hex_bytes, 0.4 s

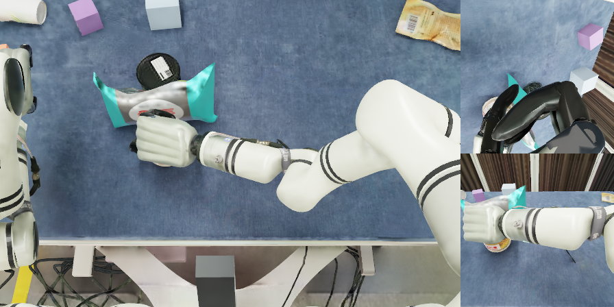R -122 799 380, -4 94 34, -99 -1 -10, 81, tips -33 82 128, -46 151 136, -44 80 83, -55 83 62, -71 78 51. L -328 663 417, 23 86 46, -5 -46 89, 47, tips 26 90 119, 50 130 139, 49 78 90, 57 81 65, 73 78 54. Camera 850, 0 92 40, 100 0 0

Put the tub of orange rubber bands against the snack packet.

7FE7FF7FF8127F78070007F87E28118048287FA8008008008008008008008008008008008008008008006FF800800800800800800800800800800800800800800800
